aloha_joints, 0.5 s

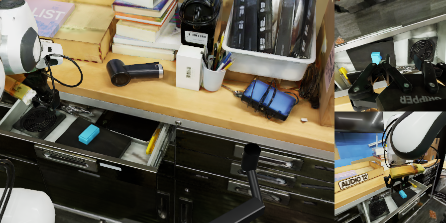R joints 21 -12 0 -146 -3 136 38, 420 152 368, 2 0 -100, 26 96 0, 56. Camera -283 -451 1204, 67 22 -70, 31 -95 0
[0.360, -0.218, -0.006, -2.541, -0.056, 2.371, 0.658, 0.66]

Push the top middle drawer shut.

[0.455, -0.129, 0.141, -2.764, -0.103, 2.697, 0.675, 0.66]
